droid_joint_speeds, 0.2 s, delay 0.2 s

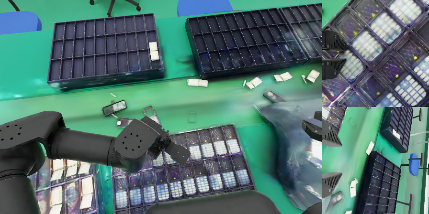R joints 27 -20 -75 -154 1 74 96, 262 -445 269, 73 32 -60, 38 -93 -3, 52. L joints 102 148 75 -133 -12 62 -75, 270 37 42, 0 0 -100, -73 68 0, 15. Camera 155 36 782, 39 -5 -92, -14 -99 0

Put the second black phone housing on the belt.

[0.00, 0.00, 0.00, 0.00, 0.00, 0.00, 0.00, 0.52, -0.01, 0.00, 0.01, 0.00, 0.01, -0.01, 0.00, 0.66]
